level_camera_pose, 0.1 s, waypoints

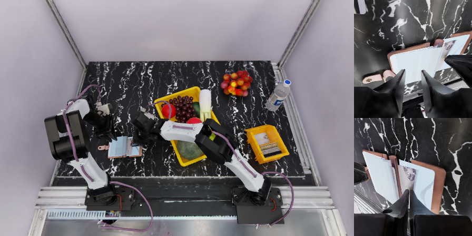R -218 944 414, -58 78 25, 80 59 1, 0. L -314 924 431, 35 94 3, 93 -35 7, 24. Camera 963, -1 86 50, 100 1 0
R446736353442578525580559501000 L422731358535594503593465507024

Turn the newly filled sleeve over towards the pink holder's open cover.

R447738353444579524582558501000 L421733358534594503594466507025
